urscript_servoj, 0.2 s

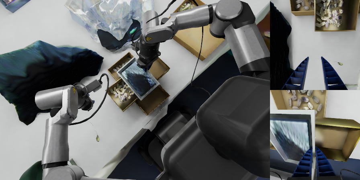R joints -81 -50 77 -82 75 -75 137, 360 -103 138, -20 21 -96, -5 -98 -21, 8. L joints -84 64 -79 -78 -77 -72 -29, 447 216 176, -1 -17 -99, -100 5 0, 35. Camera 211 127 1007, 13 -12 -98, -69 -72 0
servoj([-1.4105, -0.8797, 1.3400, -1.4390, 1.3053, -1.3057, 2.3969]) # right
rq_move(234) # right
servoj([-1.4616, 1.1086, -1.3818, -1.3690, -1.3483, -1.2650, -0.5059]) # left
rq_move(168) # left

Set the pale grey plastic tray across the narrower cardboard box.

servoj([-1.4084, -0.8755, 1.3431, -1.4389, 1.3099, -1.3020, 2.3955]) # right
rq_move(255) # right
rq_move(166) # left
